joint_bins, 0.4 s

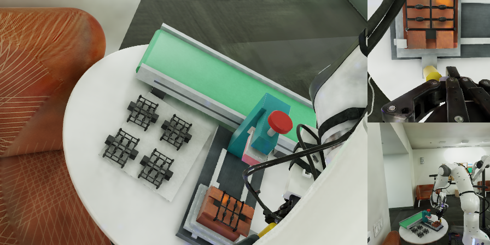R joints -29 20 -26 -142 52 154 26, 265 -372 67, 21 10 -97, 78 -62 10, 0. Camera 0 197 702, 52 -50 -69, -30 -86 40

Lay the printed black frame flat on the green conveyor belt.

165 106 104 118 61 132 204 117
